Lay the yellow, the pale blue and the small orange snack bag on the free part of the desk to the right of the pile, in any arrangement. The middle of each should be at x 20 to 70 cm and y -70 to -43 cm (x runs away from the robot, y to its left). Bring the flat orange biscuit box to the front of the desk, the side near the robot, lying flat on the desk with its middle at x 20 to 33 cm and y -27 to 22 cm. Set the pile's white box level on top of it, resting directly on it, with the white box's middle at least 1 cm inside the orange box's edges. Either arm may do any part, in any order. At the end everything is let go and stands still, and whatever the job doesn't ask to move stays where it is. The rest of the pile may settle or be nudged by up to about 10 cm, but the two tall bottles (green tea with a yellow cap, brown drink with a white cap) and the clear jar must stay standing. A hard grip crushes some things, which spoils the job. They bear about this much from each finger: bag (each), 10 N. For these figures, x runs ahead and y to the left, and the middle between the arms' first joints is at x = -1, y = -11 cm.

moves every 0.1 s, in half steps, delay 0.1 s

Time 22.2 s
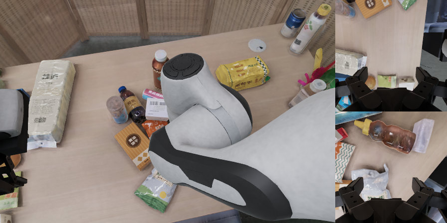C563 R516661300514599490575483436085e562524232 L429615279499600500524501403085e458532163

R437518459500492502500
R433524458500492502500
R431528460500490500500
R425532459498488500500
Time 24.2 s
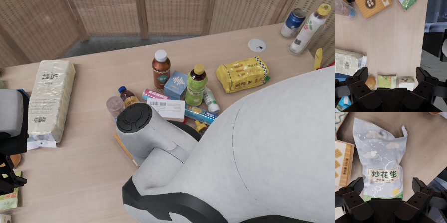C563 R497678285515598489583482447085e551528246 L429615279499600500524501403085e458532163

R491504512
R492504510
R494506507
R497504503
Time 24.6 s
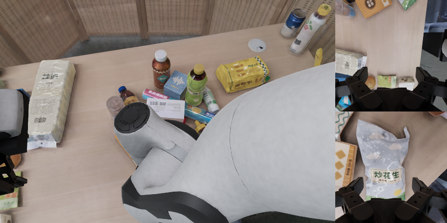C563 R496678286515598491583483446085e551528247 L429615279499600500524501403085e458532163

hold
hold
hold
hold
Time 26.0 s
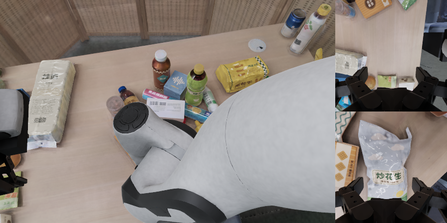C563 R496679287515599491583483446085e550529248 L429615279499600500524501403085e458532163

R500548492
R502546490
R502540492
R501534496
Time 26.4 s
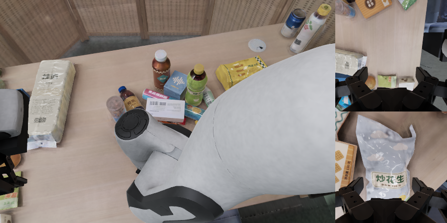C563 R496684286515599492583483447085e548531252 L429615279499600500524501403085e458532163

R498524498
R498516498
R503508495495500497500
R510504490492500492500
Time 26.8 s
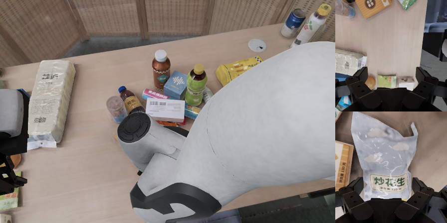C563 R496687285515599492583483447085e546532254 L429615279499600500524501403085e458532163

R522500482487500485500
R534496475482500478500
R531490478481500475500
R528488477481500475500
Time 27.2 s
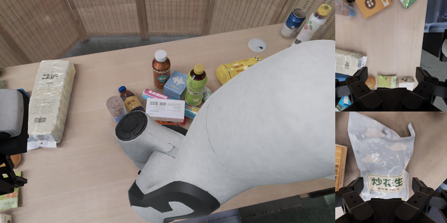C563 R498687285519598490582478447085e546532254 L429615279499600500524501403085e458532163

R510478492484500482500
R490472506485500486500
R481478512486500491500
R479488512487500493500
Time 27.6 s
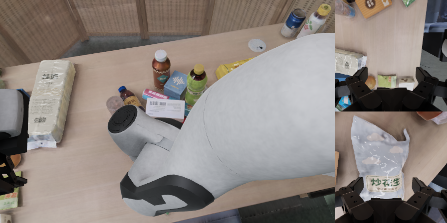C563 R502683286529594485579467448085e546532255 L429615279499600500524501403085e458532163

R482498506487500495500
R488510497486500497500
R494518492488500497500
R496522491488500497500
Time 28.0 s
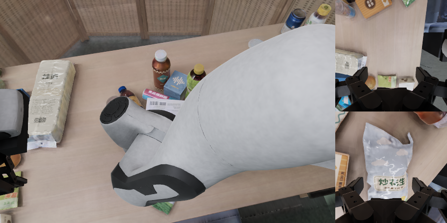C563 R499682288531594484578466448085e545533256 L429615279499600500524501403085e458532163

R498520491490500498500
R497514493492500498500
R497510495492498498500
R497506495494498499500
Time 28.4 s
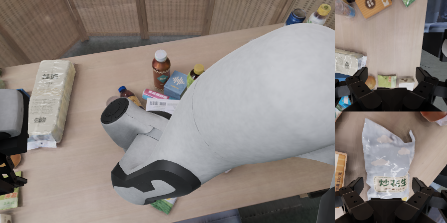C563 R499685287531593482578464449085e544535258 L429615279499600500524501403085e458532163

R497504497494498499500
R497504495494498499500
R497502495
R499502496
R501502496
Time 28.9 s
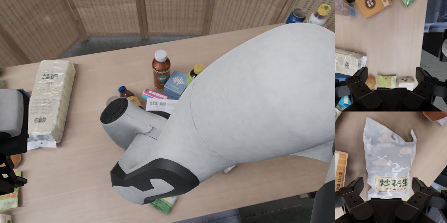C563 R499685287531593482578464449085e544535259 L429615279499600500524501403085e458532163

hold
hold
hold
hold
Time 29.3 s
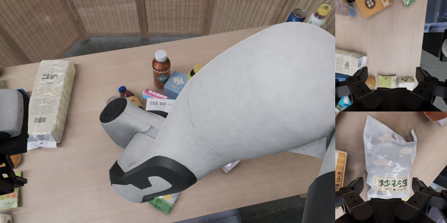C563 R499686287532593480578462450085e543536260 L429615279499600500524501403085e458532163

hold
hold
R502502502500502500500
R503506507500504500500
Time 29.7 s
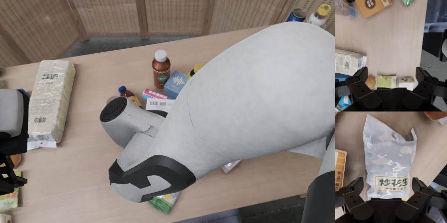C563 R499686287532593480578462450085e543536260 L429615279499600500524501403085e458532163

R505510507500506500500
R504514509500506500500
R505516505
R504516501
R502514500
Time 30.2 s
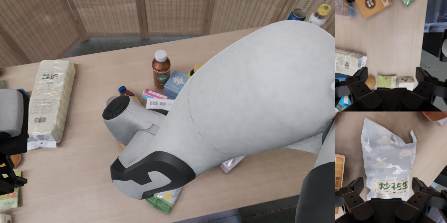C563 R500687288532592479577461449085e543536261 L429615279499600500524501403085e458532163

R500510502
R497508503
R497506503
R497506503
R497506503
R497506503
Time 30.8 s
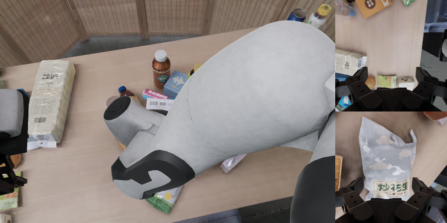C563 R500687287532592478577461449085e543537261 L429615279499600500524501403085e458532163

R500504502
hold
hold
hold
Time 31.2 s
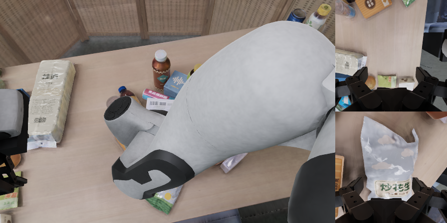C563 R500688288531592478576462448085e542537262 L429615279499600500524501403085e458532163

hold
R504500501502500500489
R504500501502500500489
R504500501502500500493
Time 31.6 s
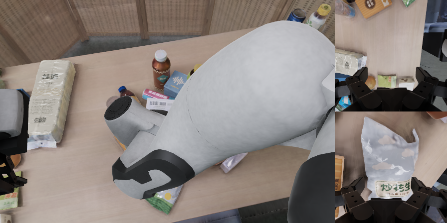C563 R500688288531593478576462448077e543537262 L429615279499600500524501403085e458532163

hold
hold
hold
hold
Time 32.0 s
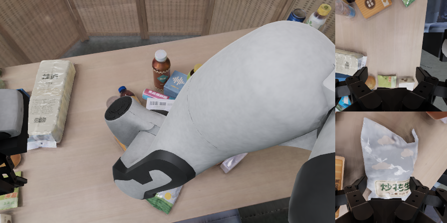C563 R500688288531593479576463447074e543537262 L429615279499600500524501403085e458532163

hold
hold
hold
R503490497
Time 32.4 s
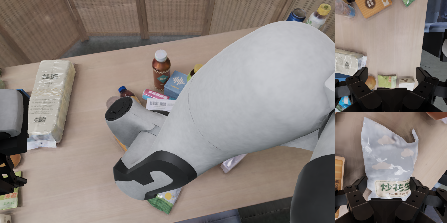C563 R500688288531593479576463447074e543537261 L429615279499600500524501403085e458532163

R501478496
R501456496
R498434498
R497404497
R497380495
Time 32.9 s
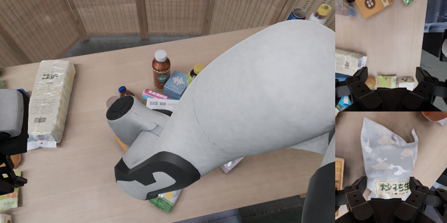C563 R501686289531593480576464447074e545535259 L429615279499600500524501403085e458532163

R496374491
R497378487
R497400485494498501500
R498422483494498501500
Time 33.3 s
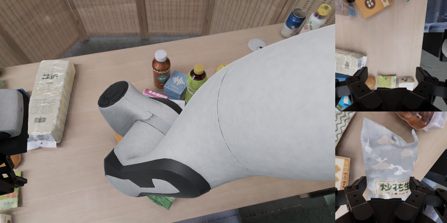C563 R500672290531593482576464446074e549530251 L429615279499600500524501403085e458532163

R498448481492498500500
R498464481492498500500
R497474479490498500500
R494478480490500500500
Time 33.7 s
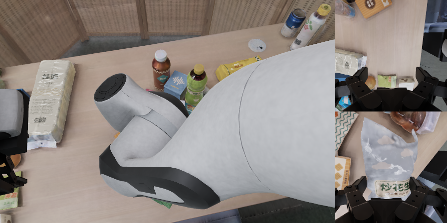C563 R501666290531593483576465446074e552528246 L429615279499600500524501403085e458532163

R492478480489500502500
R492476482491500502500
R491478486494498501500
R491480494
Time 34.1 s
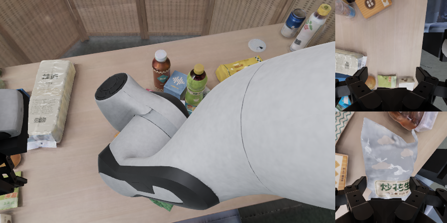C563 R501666288531593480576463447074e552528245 L429615279499600500524501403085e458532163

R492488498
R494496501
R496502501
R498504502
